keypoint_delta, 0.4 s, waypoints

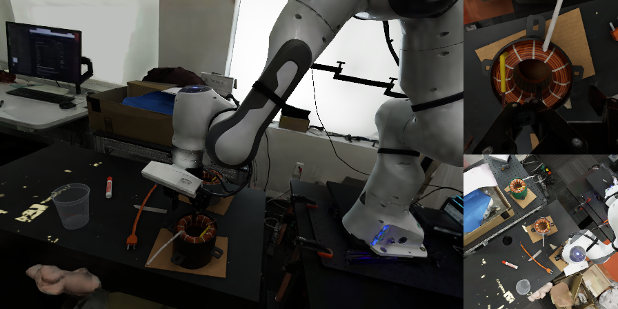R -61 441 494, 0 100 1, -92 0 39, 62. Camera 572, 7 44 90, 99 -16 0

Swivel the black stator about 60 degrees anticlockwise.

R496547498496500500505500496
